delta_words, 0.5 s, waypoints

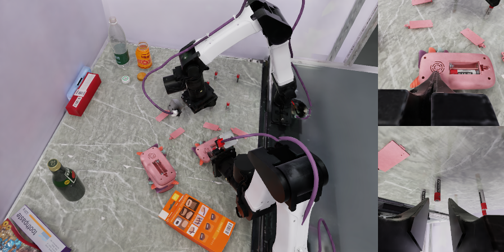R 80 797 688, 18 98 12, -56 0 83, 31. L 75 811 478, -50 21 84, 86 -1 51, 0. Camera 850, 1 81 59, 100 -1 0

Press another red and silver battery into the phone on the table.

R right 4 down 12 away 1 tipaway 0 open 1 L right 1 down 5 near 2 tipnear 1
